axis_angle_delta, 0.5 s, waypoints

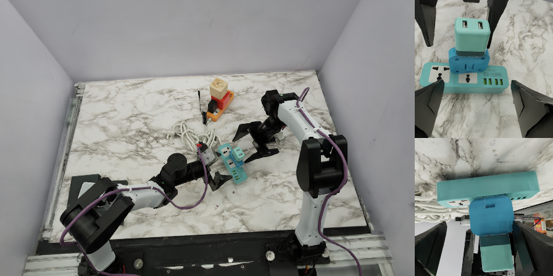R 350 -162 85, -19 44 -88, -93 -37 1, 89. L 289 -85 99, 32 -94 -15, -94 -34 10, 88. Camera -3 -21 889, 45 -1 -89, -6 -100 -1

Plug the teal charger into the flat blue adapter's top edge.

right position: 0.2 -2.6 2.7; rotation: 0.95 0.32 -0.06 4.2
left position: 1.6 0.5 4.6; rotation: -0.62 -0.76 0.20 8.0; gripper: 8.9
